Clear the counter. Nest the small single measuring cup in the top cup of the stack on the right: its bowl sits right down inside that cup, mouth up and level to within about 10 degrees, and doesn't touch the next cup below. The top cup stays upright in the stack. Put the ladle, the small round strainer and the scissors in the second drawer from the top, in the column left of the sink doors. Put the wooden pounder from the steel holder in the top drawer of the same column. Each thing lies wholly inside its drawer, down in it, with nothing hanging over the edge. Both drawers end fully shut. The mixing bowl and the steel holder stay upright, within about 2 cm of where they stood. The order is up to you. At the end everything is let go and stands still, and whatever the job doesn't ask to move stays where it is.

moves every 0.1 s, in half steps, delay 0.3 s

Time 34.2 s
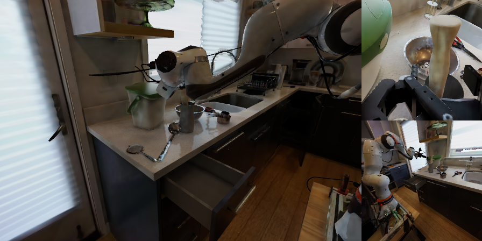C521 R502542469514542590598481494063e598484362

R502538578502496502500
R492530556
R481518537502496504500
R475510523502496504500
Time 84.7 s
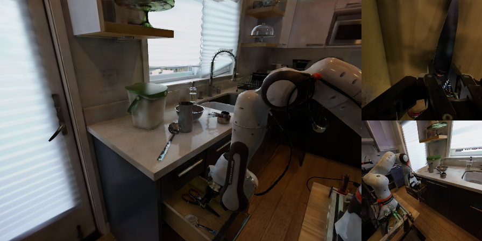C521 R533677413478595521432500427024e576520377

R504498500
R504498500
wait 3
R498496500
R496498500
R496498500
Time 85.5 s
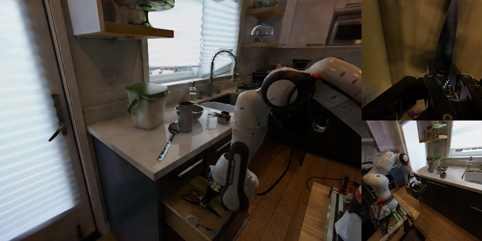C521 R533677413478595521432500427024e576520377

R496498500
R496496500500500502515
R496496500500500502515
R500470496500500502515
R504444490498500502509
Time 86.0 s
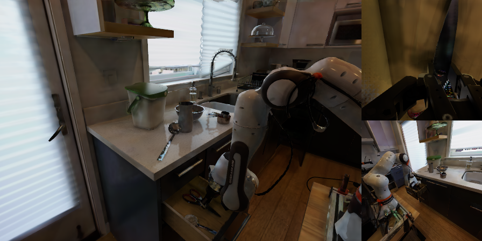C521 R534677413478595521432500427024e577519377

R501398480494502502500
R497360472488504502500
R489326466482508501500
R483306464478510501500
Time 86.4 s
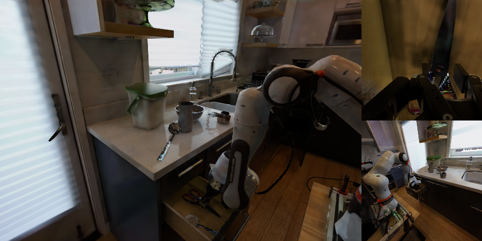C521 R533674413478595521432500427039e578516377

R481296467478514501500
R481296469478516501500
R481300477482522499500
R477304481484526496500
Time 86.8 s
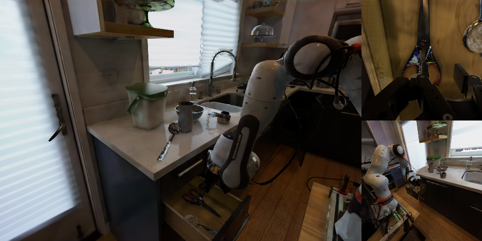C521 R530652409478597514429494430039e588497372

R468310491490536494500
R456314495496542492500
R434324514504552490494
R417334530510558490494
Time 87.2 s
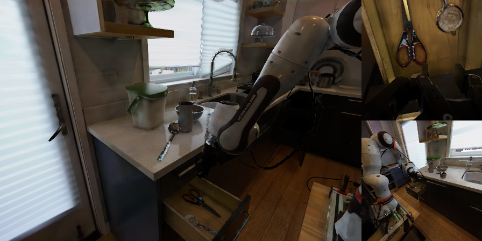C521 R527622407481598506421489439039e606479361

R396352555516564490495
R380368575522566489500
R363400602528570489500
R349430622534572491500
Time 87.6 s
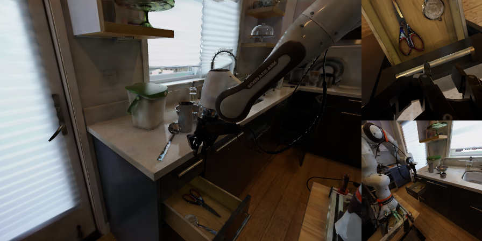C521 R519595406488599509408492462033e617472353

R346484638536568491500
R346528648536562491500
R374564628530546493500
R399580607526530493500
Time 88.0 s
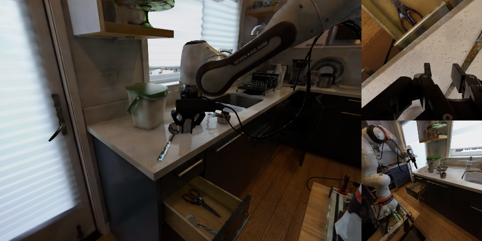C521 R506575417497598522400498496033e610475353

R430564570518516495500
R449538543514506496500
R461514525510502498500
R468502515510498500500
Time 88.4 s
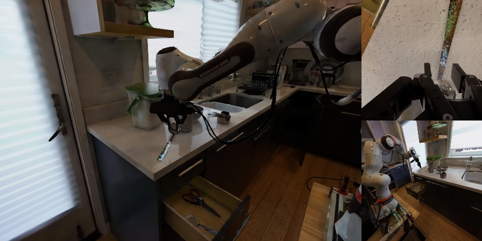C521 R493581433507595532402500520033e593487358

R472502513508498500500
R476506511508498498500
R480510509506498498500
R484512506
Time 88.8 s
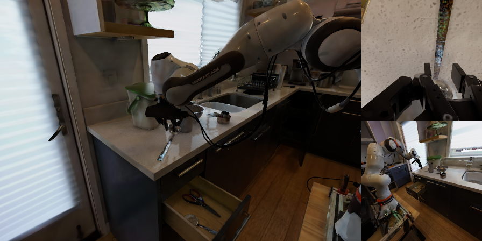C521 R490584436508594533402500522033e588491360

R490510504
R496504504
hold
R502494500
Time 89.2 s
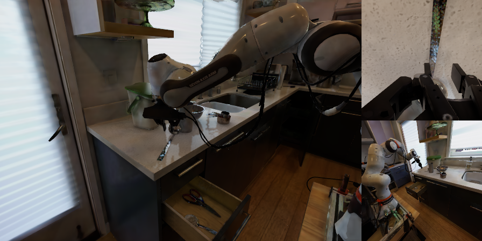C521 R487585437508593536402501521033e586493360

R504494498
R504496496
R504498496
R504498496
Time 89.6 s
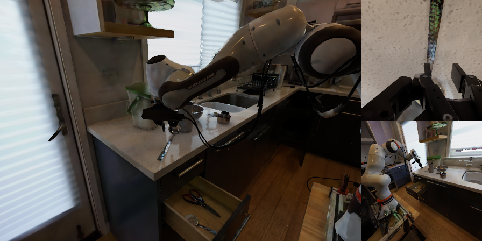C521 R487585437508593537402500521033e585494360

R504498496
R504498496
R504498496
R504498496
R504498496
R504500496
R504502496
R504502496
R502502496
hold
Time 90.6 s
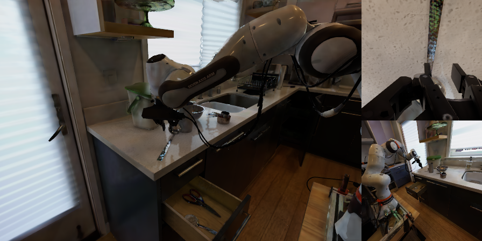C521 R487584437508593537402500521033e585494360

hold
hold
hold
hold
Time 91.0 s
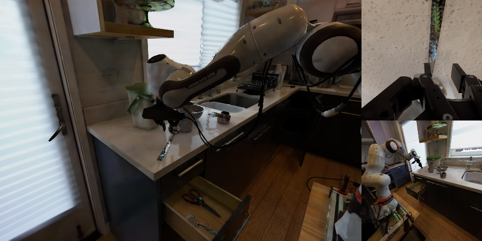C521 R487585437509593536402501521033e586494360

hold
R502520508
R504538516
R507562524
R505578534
R501576538
R497570538
R493552532
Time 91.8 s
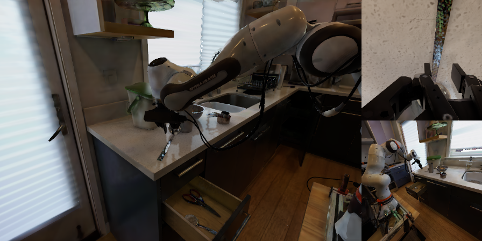C521 R489589437510593536402502521033e585494360

R489538526
R487528522
R487524520
R487520520
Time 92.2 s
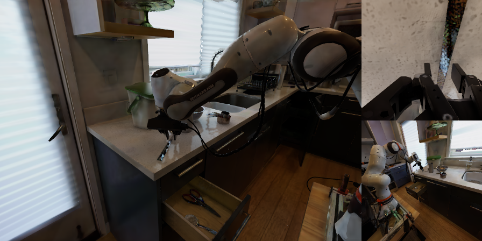C521 R491597440510593535402502521033e584496362

R487518518
R487516518502500504466
R487514518502500504466
R487514518502500504468
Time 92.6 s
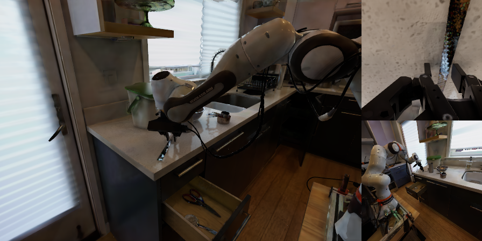C521 R491599441510593535402502521033e583497362

R488514516502500504478
R490512516502500502489
R492510512
R486488508500496500500
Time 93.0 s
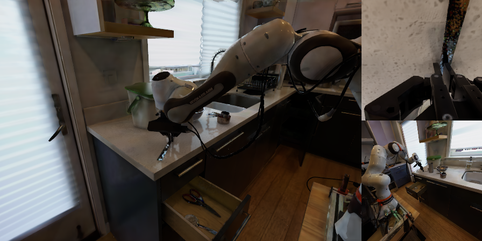C521 R491600442509593536402501521006e583498363

R476468507500492500500
R472440495498474496500
R469418481494460494500
R500402446488440488500
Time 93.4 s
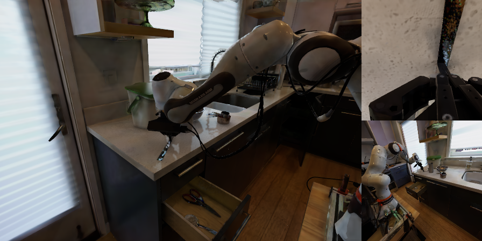C521 R490600443508593536402500521000e583498363

R536394417483428482500
R579396388481420479500
R614404365479414479500
R642430352481414477500
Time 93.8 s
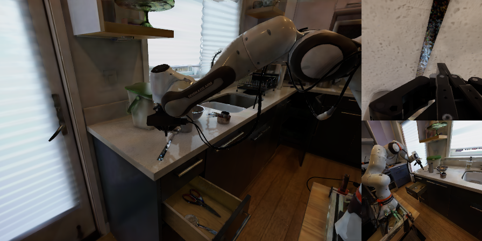C521 R484591441502593536400502500000e585496363

R658452345481414479500
R666484345483418480500
R666506347484420484500
R664528353486422488500
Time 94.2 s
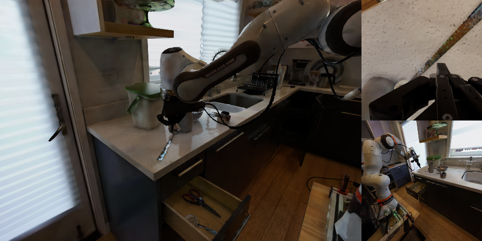C521 R494579426498596529409511459000e599482359

R660542357486422490500
R650564370488422490500
R639582382488424490500
R615608405488428492500
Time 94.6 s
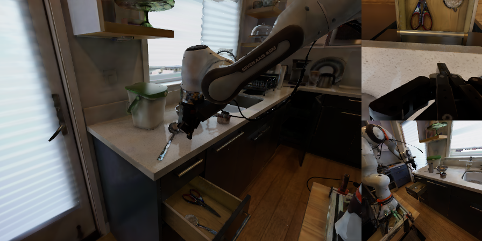C521 R513581407498598521434515426000e616472352

R594628421488430492500
R568646446490434492500
R547658465490438492500
R514662496494448496500
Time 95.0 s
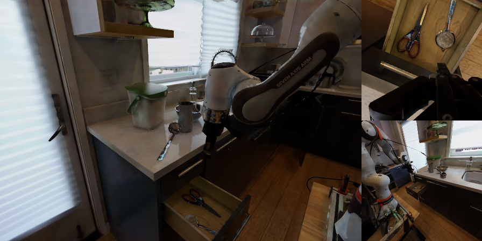C521 R531595392498599515468513406000e625469348

R487662522494458500500
R459650551498472506500
R440636572500482510500
R440612566502490510500
